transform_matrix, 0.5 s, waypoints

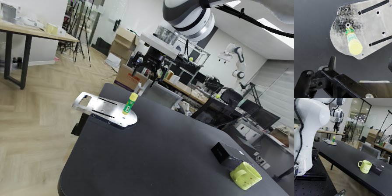R 507 553 179, -1 0 -100, 3 100 0, 84. Camera 2 487 318, 94 2 -35, 20 -86 48
matrix: -1.000 0.028 -0.005 0.507 0.028 1.000 0.000 0.553 0.005 0.000 -1.000 0.179; gripper: 0.084

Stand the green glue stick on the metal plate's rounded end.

done
